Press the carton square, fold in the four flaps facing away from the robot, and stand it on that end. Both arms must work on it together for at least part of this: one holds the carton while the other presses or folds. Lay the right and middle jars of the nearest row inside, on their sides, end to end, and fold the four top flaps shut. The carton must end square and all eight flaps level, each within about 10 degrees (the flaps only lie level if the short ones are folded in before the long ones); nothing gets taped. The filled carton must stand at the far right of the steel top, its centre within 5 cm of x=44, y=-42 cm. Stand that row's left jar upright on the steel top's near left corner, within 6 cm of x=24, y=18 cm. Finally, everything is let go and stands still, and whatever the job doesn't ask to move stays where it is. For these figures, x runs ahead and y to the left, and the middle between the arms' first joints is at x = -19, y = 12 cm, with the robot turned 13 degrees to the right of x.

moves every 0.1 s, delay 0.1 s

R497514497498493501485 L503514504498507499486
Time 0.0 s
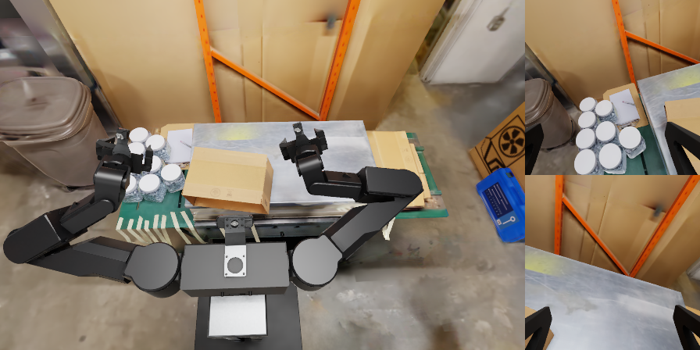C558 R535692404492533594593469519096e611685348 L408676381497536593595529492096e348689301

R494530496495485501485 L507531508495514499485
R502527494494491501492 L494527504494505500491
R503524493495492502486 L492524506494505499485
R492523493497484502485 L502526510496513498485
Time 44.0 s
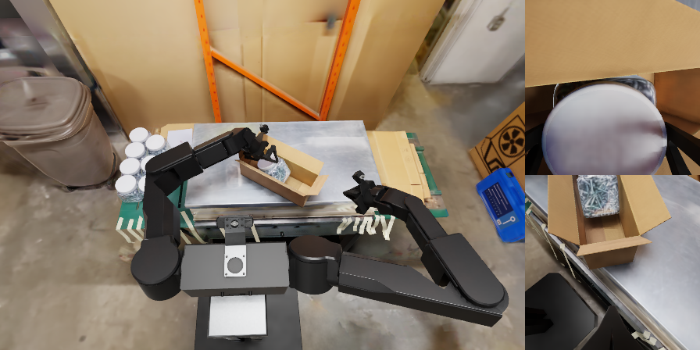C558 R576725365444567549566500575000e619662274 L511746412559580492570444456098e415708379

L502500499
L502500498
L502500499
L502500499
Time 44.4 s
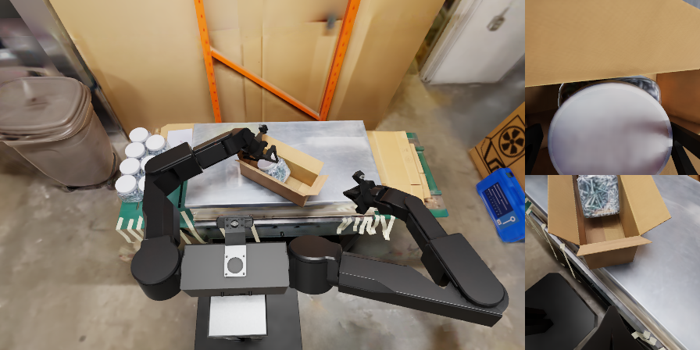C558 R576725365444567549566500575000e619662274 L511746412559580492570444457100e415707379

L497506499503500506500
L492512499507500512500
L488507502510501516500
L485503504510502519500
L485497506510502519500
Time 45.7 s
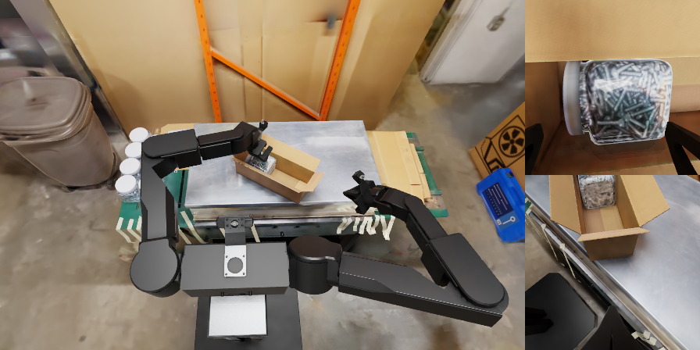C558 R576725365444567549566500575000e619662274 L498738417517598513584492447099e420681379

L492444511496498490500
L497461509498498492500
L500478507501499495500
L503490501
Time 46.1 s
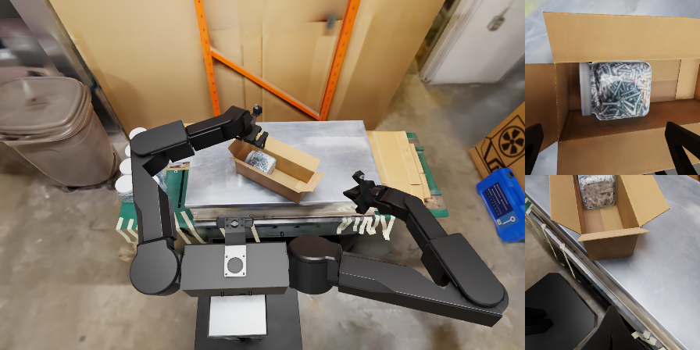C558 R576725365444567549566500575000e619662274 L495725419525596510584484448099e416675377

L503490501e501491498
L503490501e501491498
L501492502
L501493502
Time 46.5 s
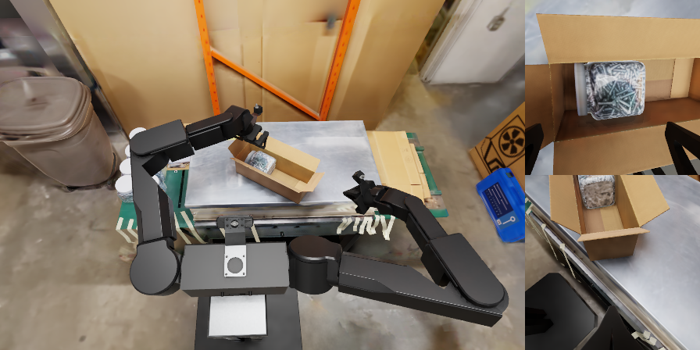C558 R576725365444567549566500575000e619662274 L496725419527596509584482448099e416675377

L501496501
L501497501
L501498500
hold
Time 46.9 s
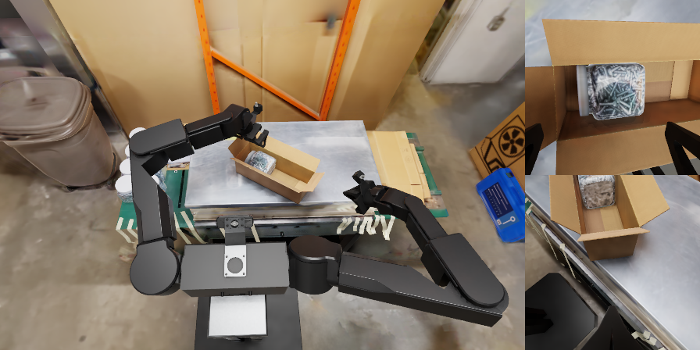C558 R576725365444567549566500575000e619662274 L496723419527596510584482448099e415674377

hold
hold
L485500499500499501500
L470501498500498502500
L458501498500496502500
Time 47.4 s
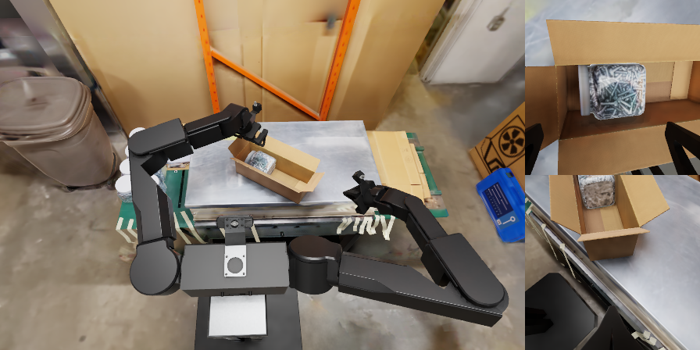C558 R576725365444567549566500575000e619662274 L488723420526596511585482451099e412672375

L472503496e478489490
L476503492500500502500e482487490
L469501493502500504500
L462502493500499503500
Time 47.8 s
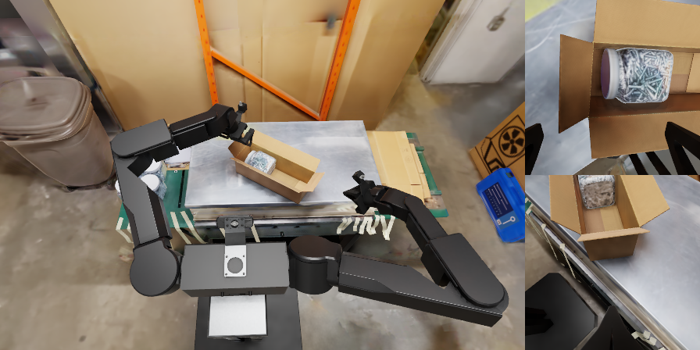C558 R576725365444567549566500575000e619662274 L479723418524596511587484453099e403670371

L470504496
L474503495500499502500
L471503493501500503500e480491486
L461503494501499503500e474489482
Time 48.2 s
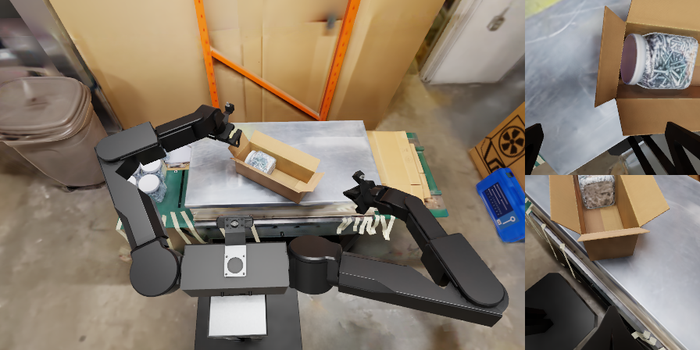C558 R576725365444567549566500575000e619662274 L467724418522597512588486455099e395669367

L470502496500498502500
L474503494499499502500
L472504492499500502500
L462503494500498503500
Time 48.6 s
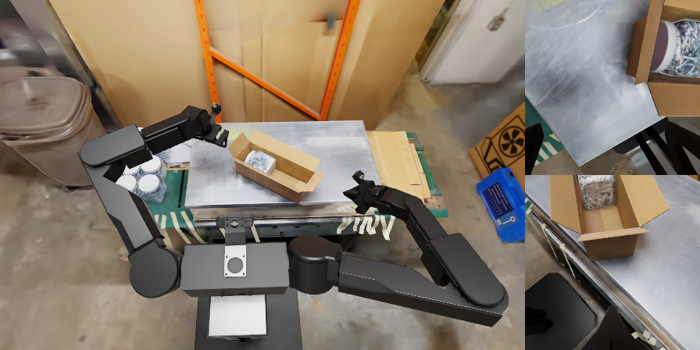C558 R576725365444567549566500575000e619662274 L455724417520597513590487458099e387666361

L471502496500497502500e484493485
L475503495500499502500e487491486
L471502493499500503500
L461503494499497503500
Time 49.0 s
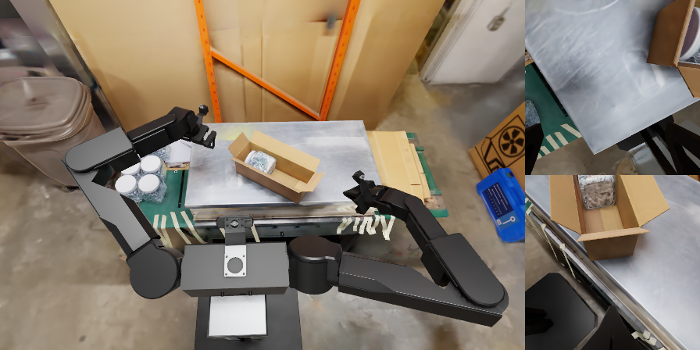C558 R576725365444567549566500575000e619662274 L443723415517598513591489460099e381665355

L471504496500497501500
L474503495500499502500
L472504493500500503500e487495484
L462504494500498502500e484495480
